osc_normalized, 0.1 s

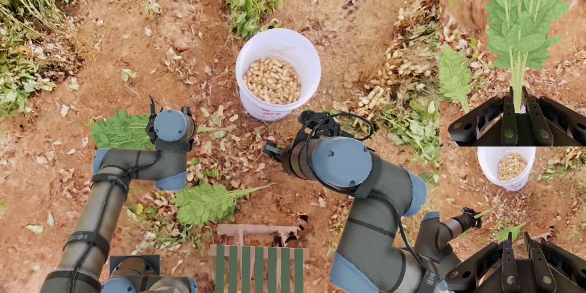R 351 1 492, 13 12 -98, -42 -89 -17, 26. L 478 232 218, 15 -8 -99, 99 4 14, 19. Camera 270 158 1304, 14 -2 -99, -3 -100 1

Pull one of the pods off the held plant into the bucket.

[-0.057, 0.132, 0.036, 0.024, -0.034, 0.005, 0.40, -0.092, -0.091, 0.107, -0.162, 0.055, -0.072, 0.99]
